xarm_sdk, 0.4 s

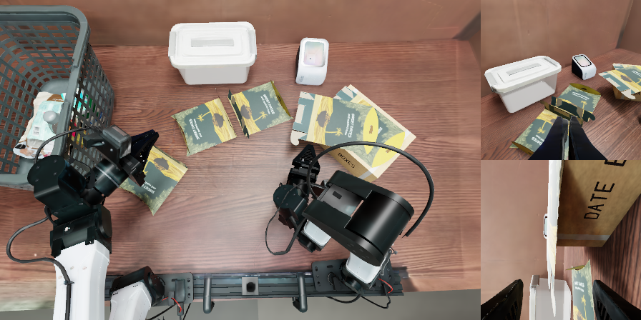R 306 -173 84, 91 -39 -13, -15 -2 -99, 54. L 307 189 265, 74 -66 -14, -66 -75 2, 0. Camera 60 29 792, 33 -3 -94, -8 -100 0
right.set_servo_cartesian([306.5, -172.6, 84.0, -97.6, -4.2, -112.3])
right.set_gripper_position(463)
left.set_servo_cartesian([306.6, 189.0, 265.5, 173.4, -81.9, -35.1])
left.set_gripper_position(0)

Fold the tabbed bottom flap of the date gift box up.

right.set_servo_cartesian([305.5, -217.4, 94.8, -94.1, -0.7, -127.9])
right.set_gripper_position(468)
